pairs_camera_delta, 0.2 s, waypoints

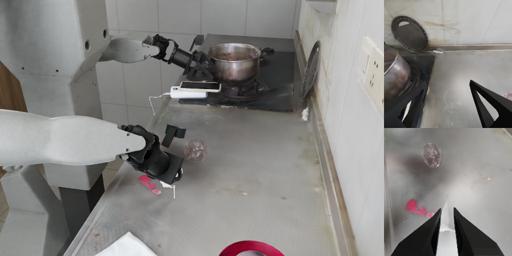R -46 121 900, 35 41 84, 84 26 -47, 25. L 71 -194 1243, 90 43 2, -21 49 -85, 89. Camera 619, 0 -87 -49

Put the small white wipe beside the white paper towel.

R: position x=-11 y=+8 z=-10 rotation rx=+0.3 ry=+8.2 rz=+5.0 grip=-6 | L: grip=-1
